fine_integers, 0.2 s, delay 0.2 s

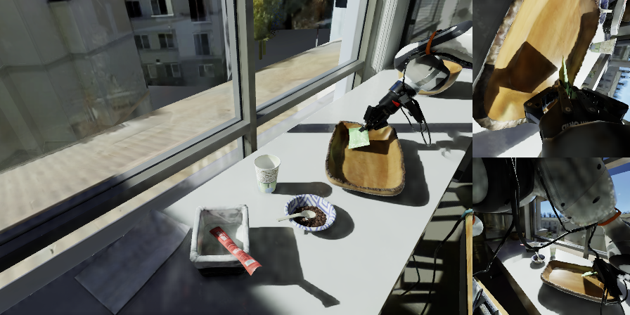R 465 -502 85, 47 52 -71, 48 53 70, 13. Camera 333 566 645, 48 -67 -56, -83 -55 -7
46469,-50233,8536,9671,24985,10194,1264

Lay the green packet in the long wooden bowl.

46465,-50233,8533,9681,24987,10194,5500
